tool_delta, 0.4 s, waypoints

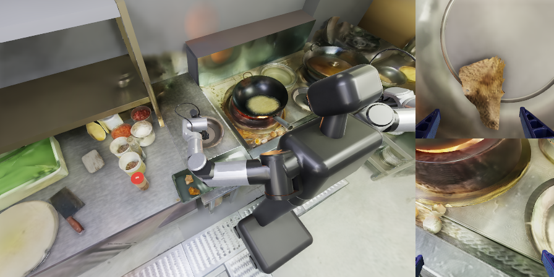R 767 857 806, -69 57 44, 54 0 84, 103. L -58 986 648, 3 93 37, 100 0 -8, 71. Camera 1048, 0 84 55, 100 0 0

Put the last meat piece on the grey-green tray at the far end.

L502499542500500501502
